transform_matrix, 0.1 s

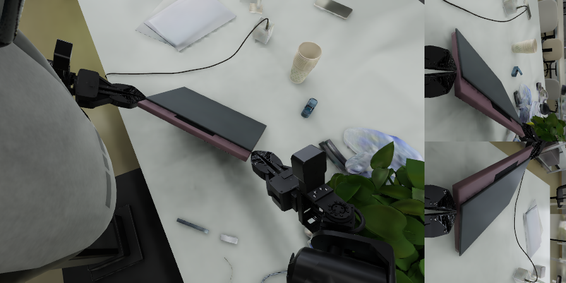R 385 -32 142, -8 82 -57, 99 10 0, 0. L 167 233 141, 85 -25 -46, -28 -96 0, 0. Camera 205 -188 706, 15 37 -92, 93 -37 0
right matrix: -0.056 0.995 -0.084 0.385 0.565 0.100 0.819 -0.032 0.823 -0.002 -0.568 0.142; gripper: 0.000
left matrix: 0.443 -0.283 0.851 0.167 -0.131 -0.959 -0.250 0.233 0.887 -0.001 -0.463 0.141; gripper: 0.000

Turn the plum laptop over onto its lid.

right matrix: -0.069 0.991 -0.117 0.378 0.526 0.136 0.839 -0.010 0.847 -0.003 -0.531 0.159
left matrix: 0.402 -0.308 0.862 0.182 -0.126 -0.951 -0.281 0.226 0.907 0.004 -0.421 0.165
